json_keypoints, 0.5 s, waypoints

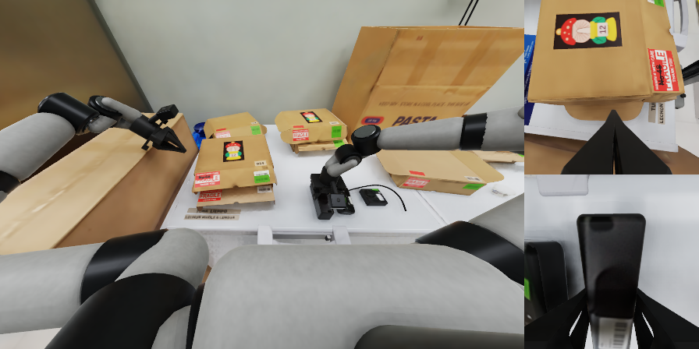R 385 -160 31, -7 -1 -100, 4 100 -1, 42. L 461 326 195, 7 -63 -77, -100 -10 -1, 0. Base. Camera 63 60 488, 70 0 -72, 0 -100 0
{"right": {"points": [392.5, -159.3, 151.0, 383.6, -191.1, 31.6, 385.8, -129.2, 31.0]}, "left": {"points": [452.5, 401.4, 288.1, 451.3, 324.6, 195.3, 471.2, 326.6, 195.6]}, "base": [0.0, 0.0, 0.000]}

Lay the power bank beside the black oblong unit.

{"right": {"points": [393.6, -159.1, 151.0, 385.0, -211.3, 31.6, 389.0, -108.6, 30.7]}, "left": {"points": [453.3, 400.3, 288.9, 451.4, 324.5, 195.4, 471.3, 326.2, 195.8]}, "base": [0.0, -0.2, 0.000]}
